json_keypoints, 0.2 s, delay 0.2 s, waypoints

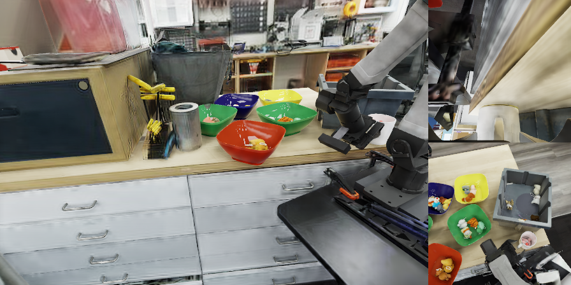R 194 -154 54, 0 -64 -77, 100 2 -2, 57. Camera -182 564 386, 82 -33 -48, -41 -91 -6
{"arm": {"points": [193.4, -77.4, 146.1, 154.9, -154.9, 54.5, 232.3, -153.2, 53.2]}}

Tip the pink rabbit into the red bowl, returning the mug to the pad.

{"arm": {"points": [195.5, -77.9, 144.9, 175.8, -154.9, 53.1, 213.5, -154.7, 52.6]}}
